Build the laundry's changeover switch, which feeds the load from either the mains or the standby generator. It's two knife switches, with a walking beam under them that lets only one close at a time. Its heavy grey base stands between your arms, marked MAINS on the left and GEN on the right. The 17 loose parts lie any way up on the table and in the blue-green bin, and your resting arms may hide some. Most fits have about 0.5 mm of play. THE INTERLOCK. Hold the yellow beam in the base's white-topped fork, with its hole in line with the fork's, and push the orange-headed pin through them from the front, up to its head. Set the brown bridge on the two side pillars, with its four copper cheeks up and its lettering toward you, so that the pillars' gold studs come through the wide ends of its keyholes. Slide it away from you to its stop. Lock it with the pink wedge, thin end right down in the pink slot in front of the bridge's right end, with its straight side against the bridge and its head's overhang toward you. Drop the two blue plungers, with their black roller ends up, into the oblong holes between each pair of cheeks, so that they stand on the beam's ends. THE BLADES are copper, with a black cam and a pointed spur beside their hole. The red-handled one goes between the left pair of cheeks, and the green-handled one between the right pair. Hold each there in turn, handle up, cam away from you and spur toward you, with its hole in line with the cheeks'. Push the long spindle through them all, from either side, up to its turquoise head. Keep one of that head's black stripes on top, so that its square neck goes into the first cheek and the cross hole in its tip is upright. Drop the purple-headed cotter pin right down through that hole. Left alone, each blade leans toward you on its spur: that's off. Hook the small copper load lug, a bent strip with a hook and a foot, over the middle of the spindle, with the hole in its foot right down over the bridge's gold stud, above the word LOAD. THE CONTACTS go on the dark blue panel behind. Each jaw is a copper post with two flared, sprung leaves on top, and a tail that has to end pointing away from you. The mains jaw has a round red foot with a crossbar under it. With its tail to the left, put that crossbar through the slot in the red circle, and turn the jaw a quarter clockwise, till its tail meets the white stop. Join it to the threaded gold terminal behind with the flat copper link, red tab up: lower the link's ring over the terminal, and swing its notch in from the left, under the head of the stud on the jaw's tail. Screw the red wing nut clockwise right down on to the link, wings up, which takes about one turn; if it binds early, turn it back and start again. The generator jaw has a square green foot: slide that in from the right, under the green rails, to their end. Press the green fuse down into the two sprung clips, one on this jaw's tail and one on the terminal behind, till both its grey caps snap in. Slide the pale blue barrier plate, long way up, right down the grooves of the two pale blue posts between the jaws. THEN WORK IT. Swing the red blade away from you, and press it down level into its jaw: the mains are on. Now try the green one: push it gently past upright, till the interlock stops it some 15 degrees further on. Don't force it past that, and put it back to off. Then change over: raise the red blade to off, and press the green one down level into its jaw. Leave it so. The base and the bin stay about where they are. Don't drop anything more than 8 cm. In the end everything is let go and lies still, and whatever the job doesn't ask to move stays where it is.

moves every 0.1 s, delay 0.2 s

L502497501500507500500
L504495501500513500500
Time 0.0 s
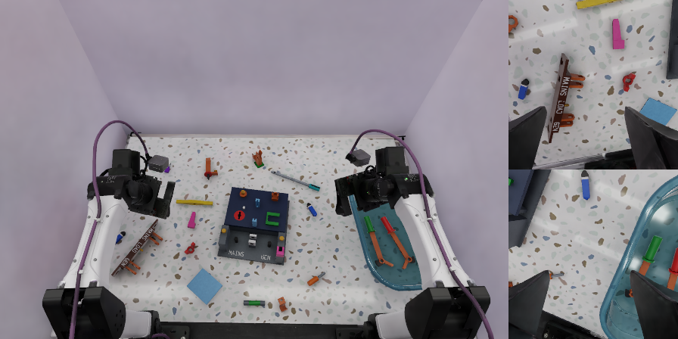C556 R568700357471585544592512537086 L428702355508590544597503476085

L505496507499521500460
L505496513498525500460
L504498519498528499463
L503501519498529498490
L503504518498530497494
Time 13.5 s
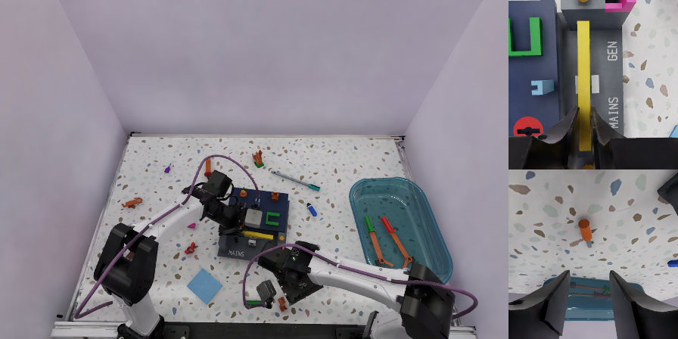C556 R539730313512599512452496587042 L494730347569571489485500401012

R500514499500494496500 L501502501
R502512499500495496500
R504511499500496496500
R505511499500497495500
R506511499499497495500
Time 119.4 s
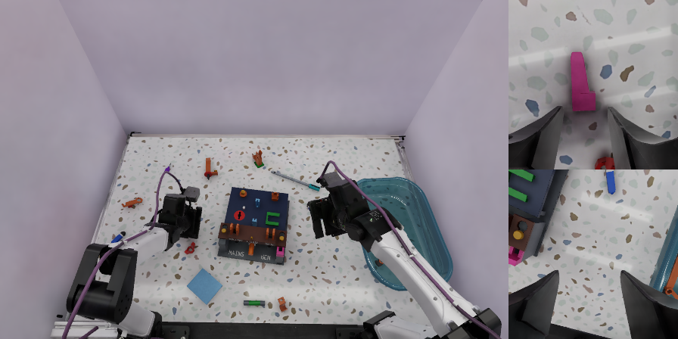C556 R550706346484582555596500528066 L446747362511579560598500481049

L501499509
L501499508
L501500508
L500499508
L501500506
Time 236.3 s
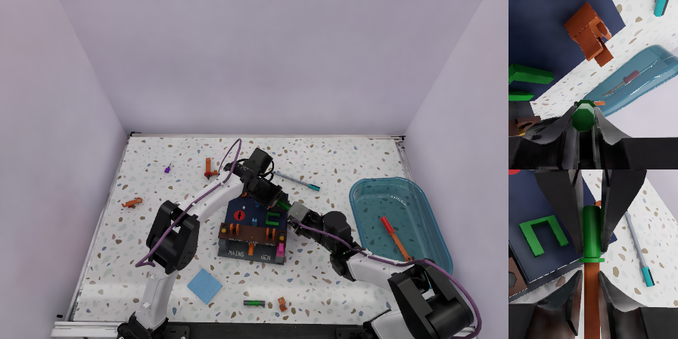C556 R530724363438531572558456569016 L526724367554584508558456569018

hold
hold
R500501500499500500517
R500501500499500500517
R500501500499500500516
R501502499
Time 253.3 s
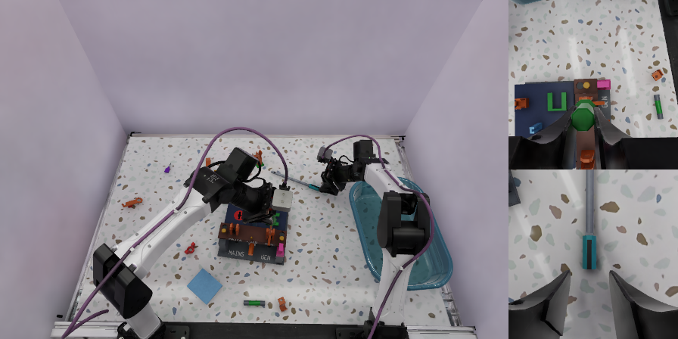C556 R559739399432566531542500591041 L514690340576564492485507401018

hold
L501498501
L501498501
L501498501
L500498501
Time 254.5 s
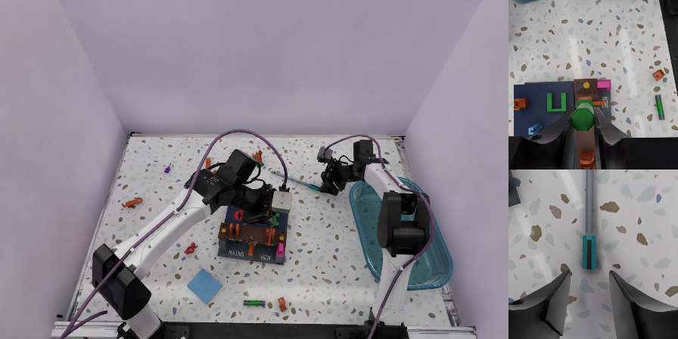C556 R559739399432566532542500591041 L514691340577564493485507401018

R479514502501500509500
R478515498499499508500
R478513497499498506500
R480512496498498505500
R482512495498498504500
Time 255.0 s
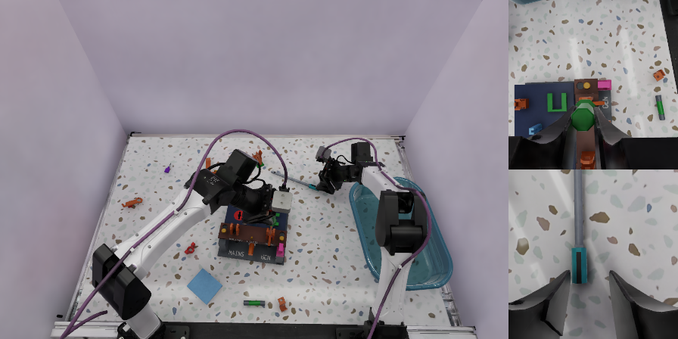C556 R556742403430561536544498590041 L514691340577564493485507401018

R485512493497498504500
R486512493497498503500
R486513492497498503500
R487513492497498502500
R488511491497498502500
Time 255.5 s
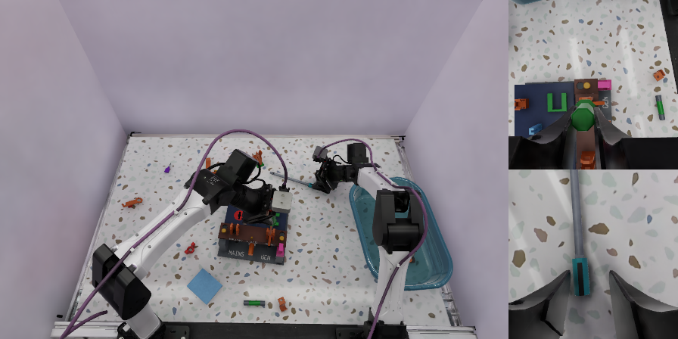C556 R553743405429560537544497590041 L514691340577564493485507401018

R490509490496498502500
R491508490496499502500
R492508490496499502500
R492508490496499502500
R493507491497498502500
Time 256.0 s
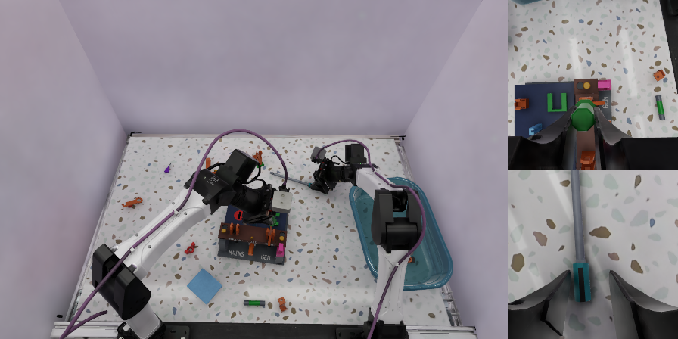C556 R552744405428559537544498590041 L514691340577564493485507401018

R494505493498499502500
R497502497
R498500499
hold
hold
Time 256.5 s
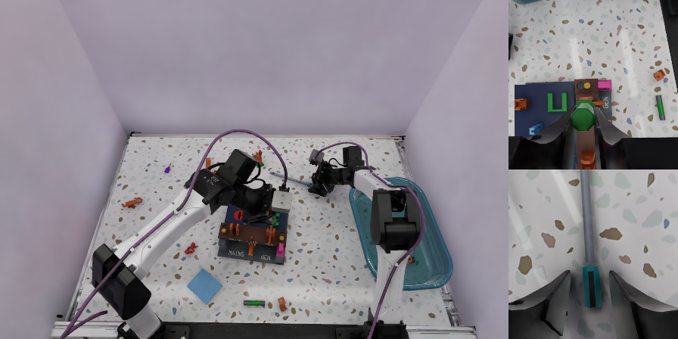C556 R550746403427559535543500590041 L514691340577564493485507401018

R500500499500500500460
R500500499500500500460
R500500499499500500471
R501500499499500499484
R501500499499500499484
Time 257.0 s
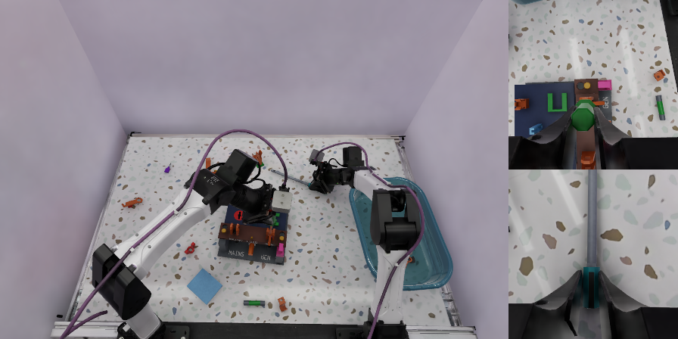C556 R550746403427558535543501590017 L514691340577564493485507401018

R501500499499500499484
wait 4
R501497499
R501494499
R501488500501500499490
R501482501
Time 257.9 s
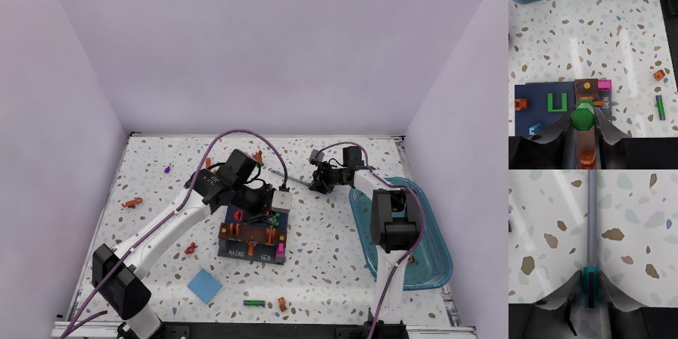C556 R550746402427559534543502590017 L514691340577564493485507401018

R501474500503499499490
R501467498504499499490
R504459490506497499490
R507452484508494498490
R511445472511492498490
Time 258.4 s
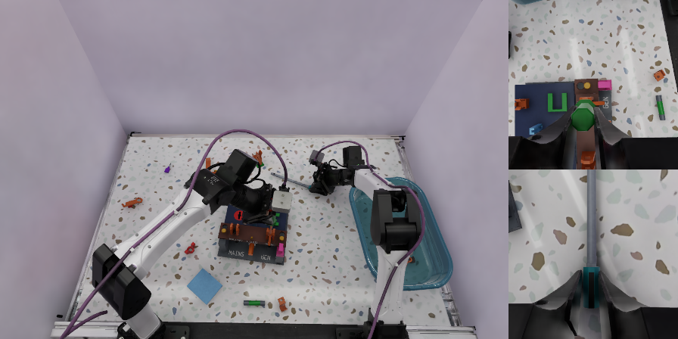C556 R550745398427561530543508590017 L514691340577564493485508401018

R515443460512490498490
R518445450512490499490
R519446446513489500490
R516453450513490501490
R511460454512490501490
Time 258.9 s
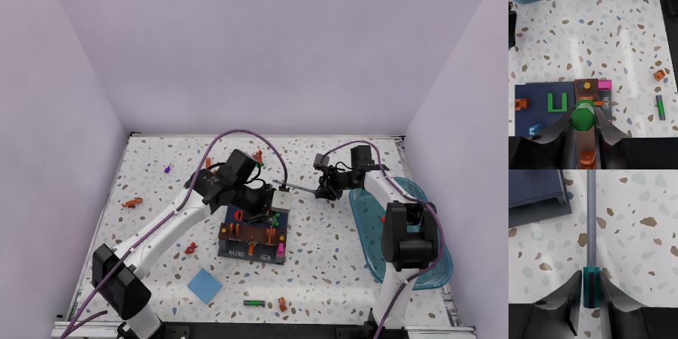C556 R553729383427563526534501594017 L514691340577564493485508401018

R507466458511490502490
R505472458511491502490
R505474456510492503490
R505474455511492503490
R503475457511492503490
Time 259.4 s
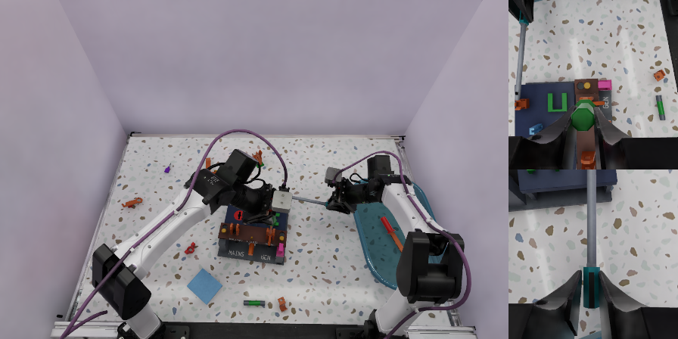C556 R557719364425562523524494597017 L514691340577564493485508401018

R501478456511492503490
R500482454511492504490
R499485456513493503490
R499488461515494503490
R498490471514495503490
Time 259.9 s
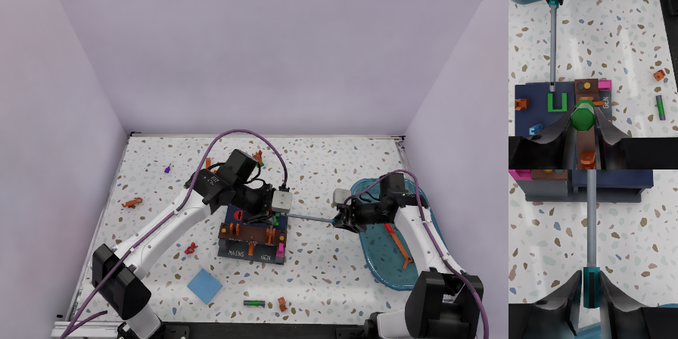C556 R558712346423560522517485598017 L514691340577564493485508401018

R496499485511496503490
R495506496508498503490
R494512501505499503490
R496508505506500503490
R495503508507499503490
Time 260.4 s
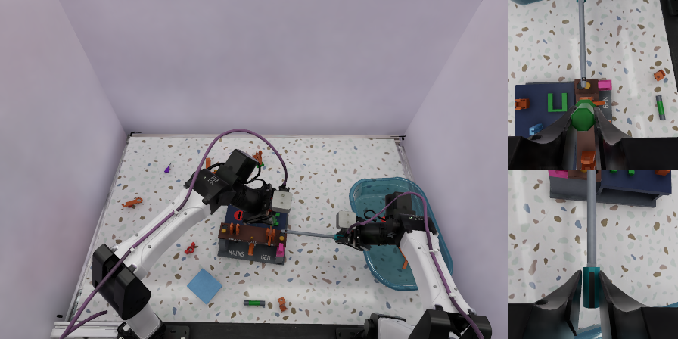C556 R557714337423559523513480597017 L514691340577564493485508401018

R495501507506499503490
R494502505505499503490
R494504504504500504490
R494505503503500504490
R494503504503500504490
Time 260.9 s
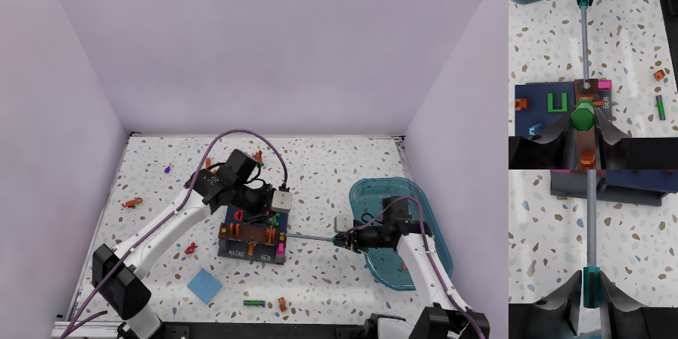C556 R557717337422559523512479597017 L514691340577564493485508401018

R495499506504500503490
R495497506504500503490
R496497506504500503490
R497497505504500503490
R497497505504500503490
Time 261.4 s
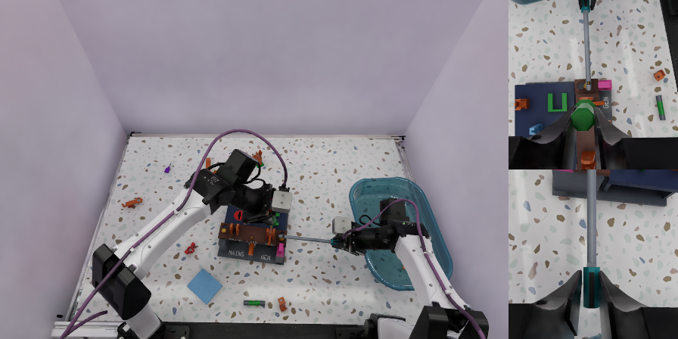C556 R556719336422559522512479597017 L514691340577564493485508401018

R497497505503500503490
R497496504503500503490
R498497503
R499498501
hold
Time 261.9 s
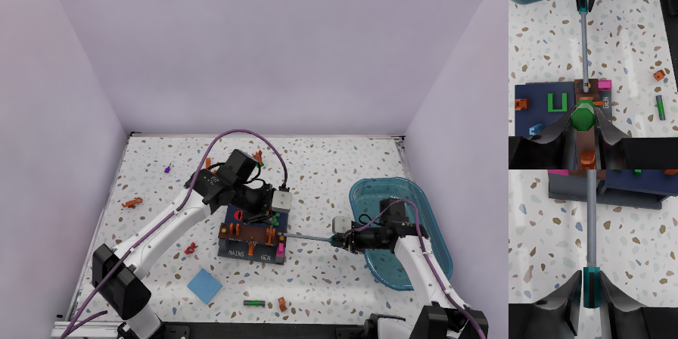C556 R555718338421556524513477596017 L514691340577564493485508401018

hold
hold
hold
hold
hold
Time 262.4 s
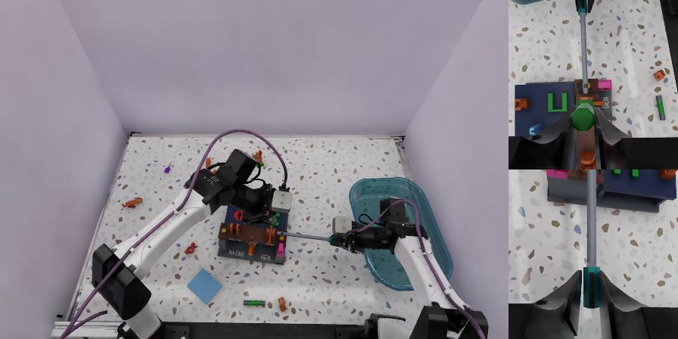C556 R555718338420555524513476596017 L514691341577564493485507401018

R500500499 L499500501500501499490
R498499499499501499490 L499500502
R497499499
R496499499500501498490
R497501500
R499502500
R501503501
R501504501500501497490
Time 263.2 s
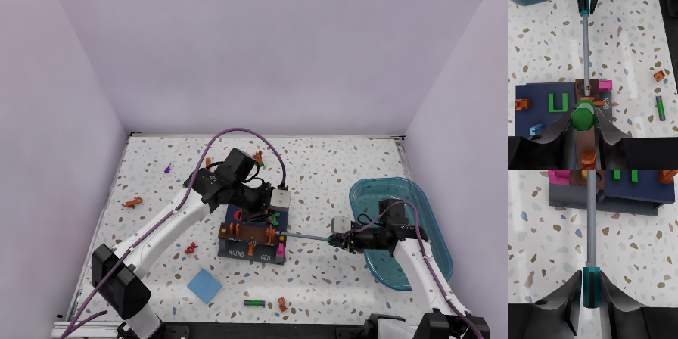C556 R553717337420554525514476596017 L514690341577563493485507401018

R501504502500501497490
R502504501
R502502502
R502502501
hold
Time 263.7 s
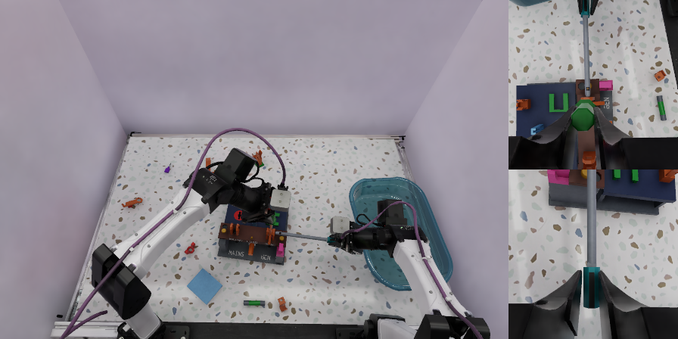C556 R554717337421556525514476596017 L514690341577563493484508402018

hold
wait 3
L500501499499501500490
R500499499 L501501499
R499498500 L501501499
R498499500
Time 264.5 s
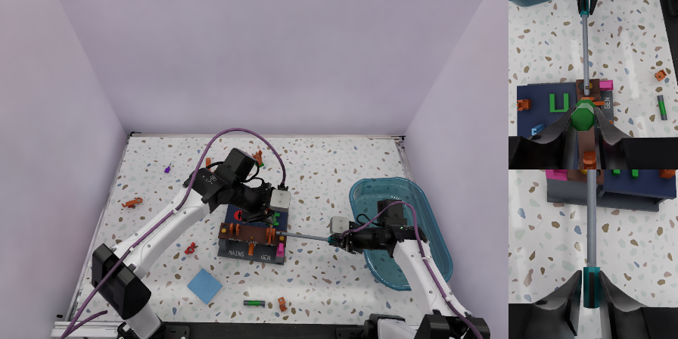C556 R554718338422557526514476596017 L514690341577563492484508402018

R497499500
R497499500
R498499501
R498500501
R498500501
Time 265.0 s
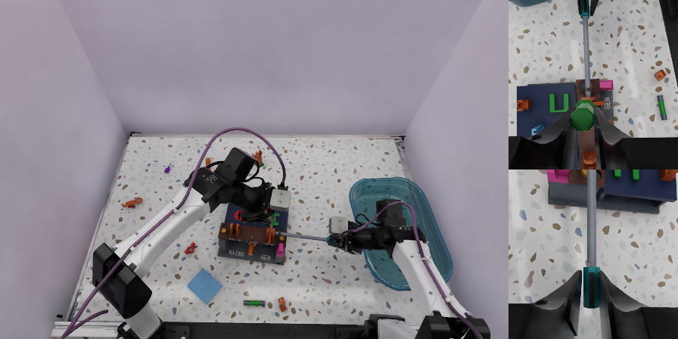C556 R553717337421556525514476596017 L514690341578563492484508402018

R498500501
R498500501
R497500501
R497500501
R497499501
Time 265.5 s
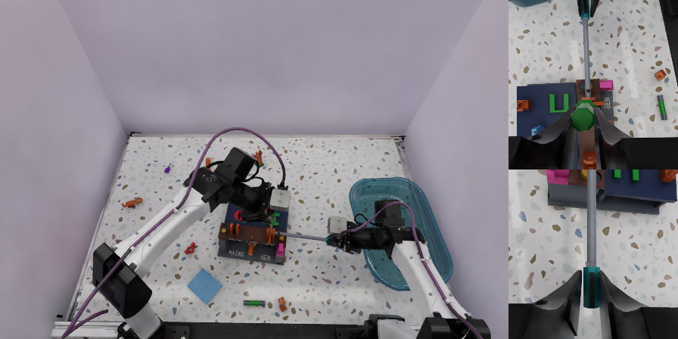C556 R552718338422557526514476596017 L514690341578563492484508402018

R497499501
R497499501
R497499501501500500490
R497499501
R497499501
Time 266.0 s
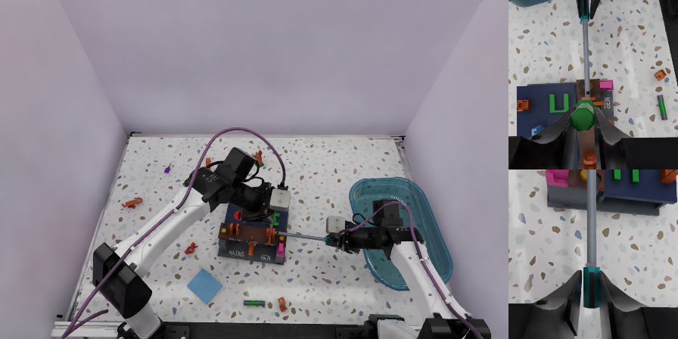C556 R551718338422557526514476596017 L514690341578563492483508402018

R496499500
R496500500
R496500500
R496500500
R496500500
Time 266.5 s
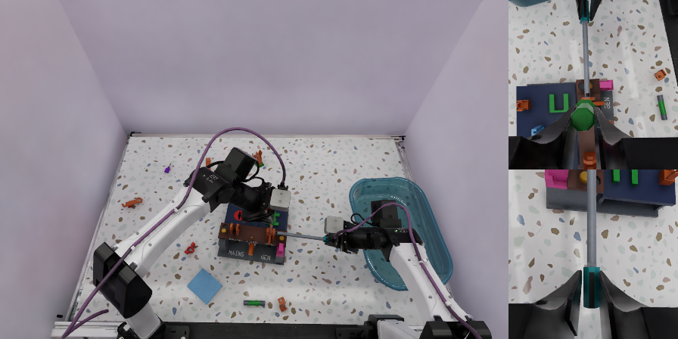C556 R551718338422557526514475596017 L514691341577563492483508402018

R494500501
R492499501
R492499501
R492500501
R491500501
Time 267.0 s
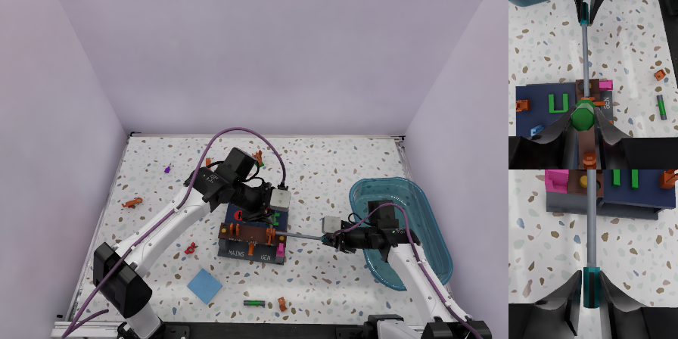C556 R549717338422557526514475596017 L514691341577563492483507402018

R493500501
R492500501
R492500501
R493500501
R492500501
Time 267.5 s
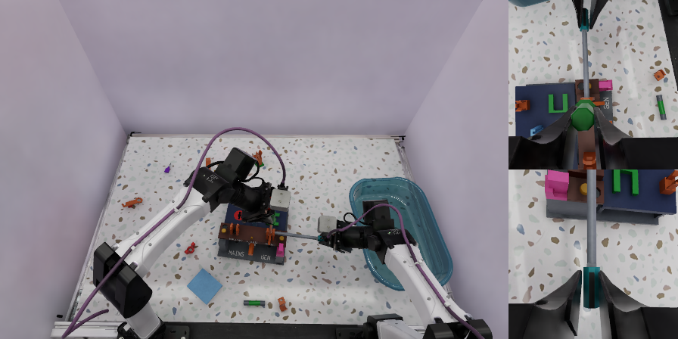C556 R546718339422557526514475596017 L514691341577563491483507402018

R492500501
R493500501
R492499501
R492500502
R493500502
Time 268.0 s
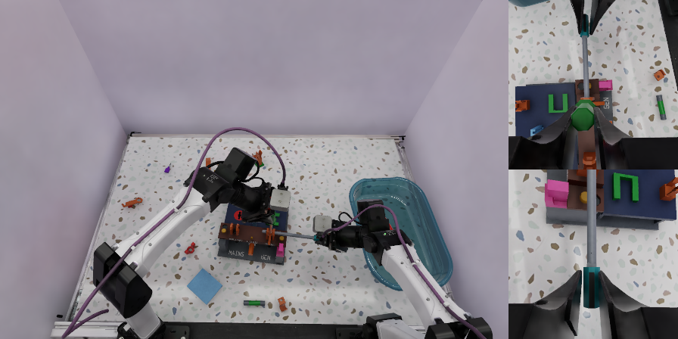C556 R543718339422557526514475596017 L514691341577563491483507402018

R492500502
R491500502
R492500502
R491500502
R490500503
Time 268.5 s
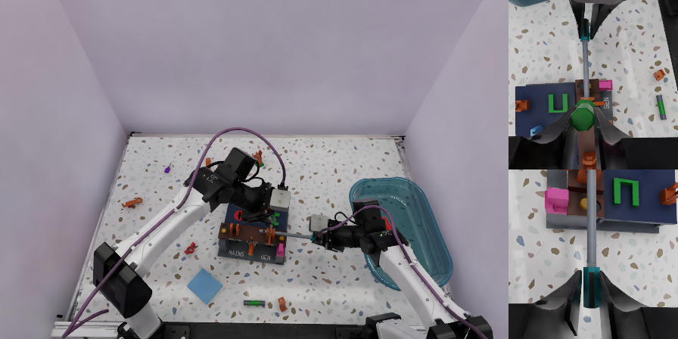C556 R541717339423558526514475596017 L514691341577563491483507402018

R491500503
R490500503
R489500503
R490500503
R490501504
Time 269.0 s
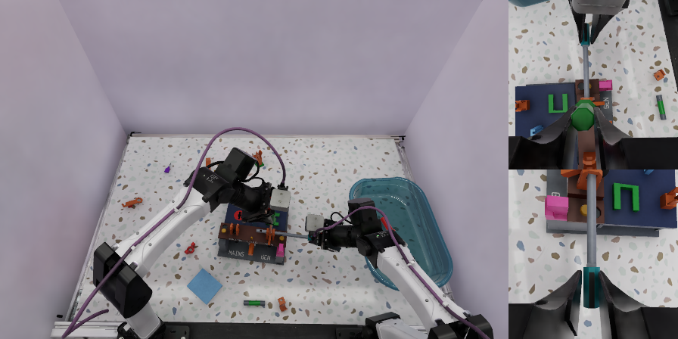C556 R539717339423558527515475596017 L514691341577563491483507402018

R489501504
R489501504
R489500504
R489500504
R490500503
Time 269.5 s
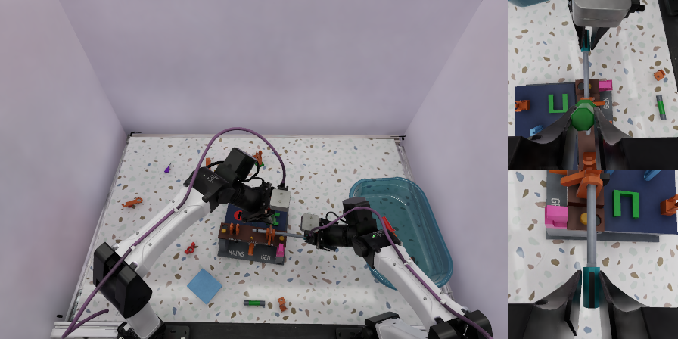C556 R536717340423558527515475596017 L514691341577563491483507402018

R489500504
R489500504
R490500504
R489500504
R489500504
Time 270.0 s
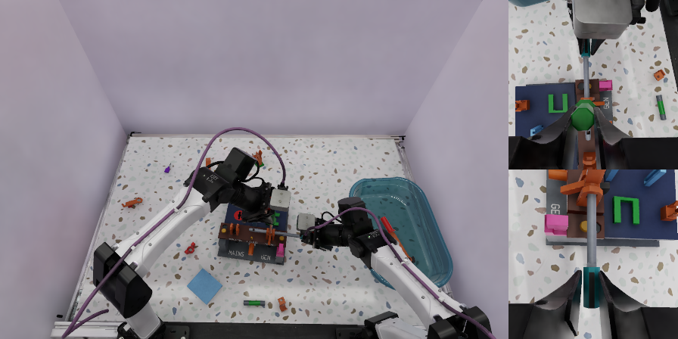C556 R533718340423558527514475596017 L514691341577563491483507402018

R490500504
R489500504
R489500504
R490499503
R493499503
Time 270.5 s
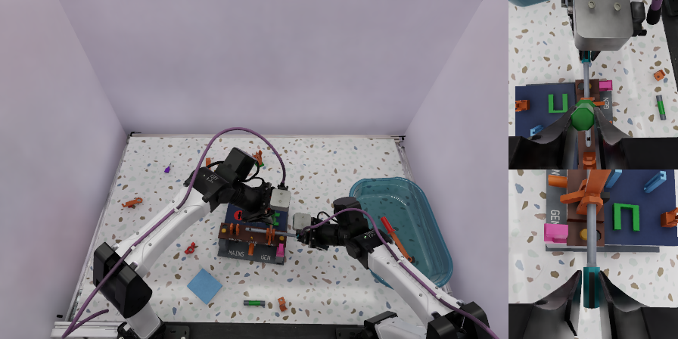C556 R530718341422557527514475596017 L514691341577563491484507402018

R495499503
R496499503
R496499503
R496499503
R497499502
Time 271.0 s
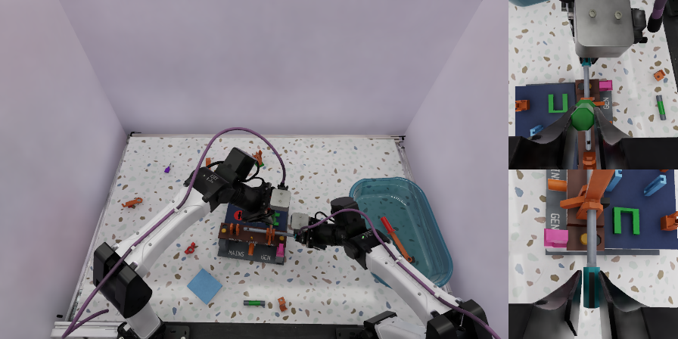C556 R529718341422557527515475596017 L514691341577563491484507402018

R498499502
hold
hold
hold
hold
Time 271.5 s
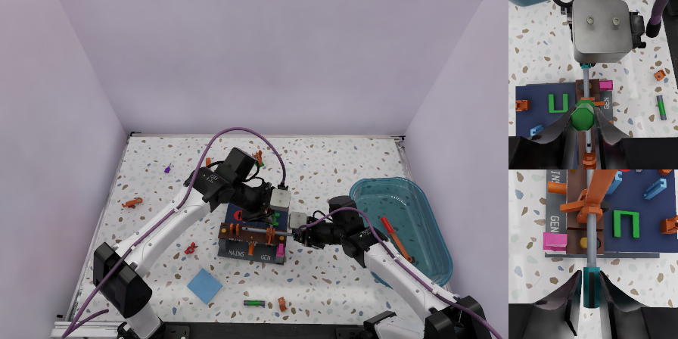C556 R528718341422557526514475596017 L514691341577563492484507402018

hold
R501499500500500500527
R501499500500500500527
R501500500500500500525
hold
R500498502
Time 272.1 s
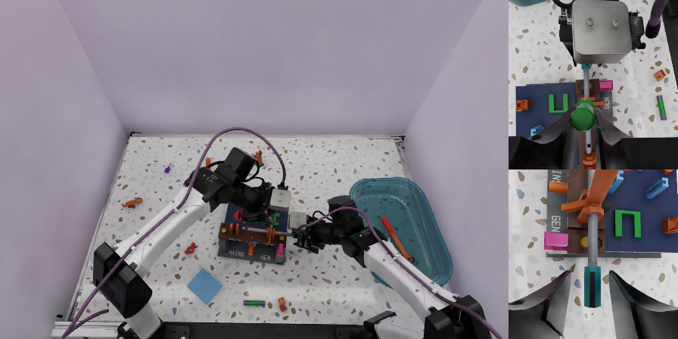C556 R528718341422558525514476596043 L514691341577563492484507402018

R500498502
R500498502
R504493500
R508488499
R512484497
R514480495
R514479493
R514480491
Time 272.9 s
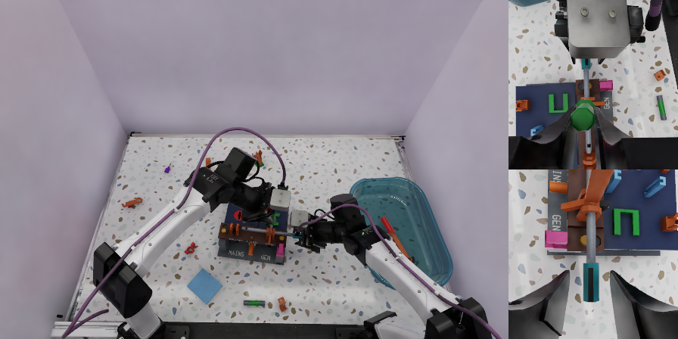C556 R530715341423558526515477596043 L514691341577563492484507402018

R513485494501500499500 L499501497503500499490
R513490497500502498500 L499501494505501499490
R517493504499506496500 L499501492508501499490
R522493510498509495500 L500501491509500499490
R531495519496515492500 L500502491509500499490
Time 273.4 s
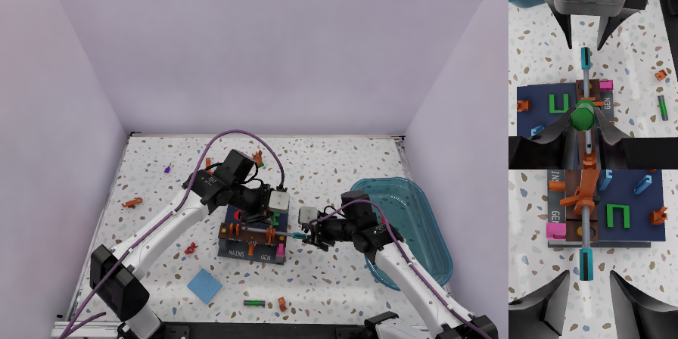C556 R534709340423558527517477596043 L513691340578562493483511402018

R539499525493519490500 L500502491509500499490
R544506526489521489500 L501501494506500500527
R548510525486523489500 L501501497504499500527
R538510515488518491500 L501501499501499500525
R539508512488518491500 L495504499499498503500
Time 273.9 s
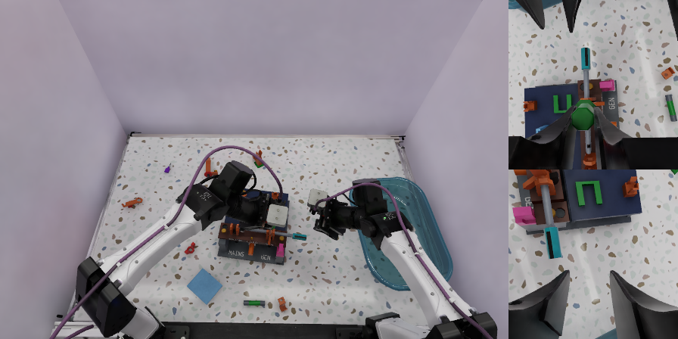C556 R546706350434565538533480592043 L514690337580560499482523404042

R541507511488519491500 L491508497496498505500
R537506510490517492500 L490510496495498506500
R542508511490518492500 L487505495496498505500
R544510508488518492500 L484499493496498505500
R540508508490517493500 L483498493496498505500
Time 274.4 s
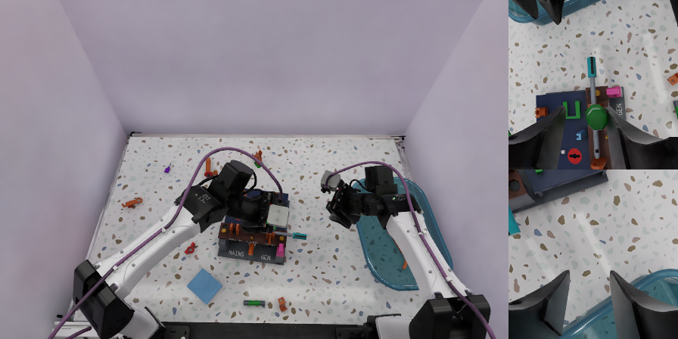C556 R559707357448574542550487586043 L515687338582557501482527405044

R544510508489518492500 L480494493495498505500
R544514505489518492500 L477492495495497506500
R541513504490517493500 L476494497494496507500
R545516502489518493500 L470500504493490508500
R546517500488518492500 L465507511491485508500
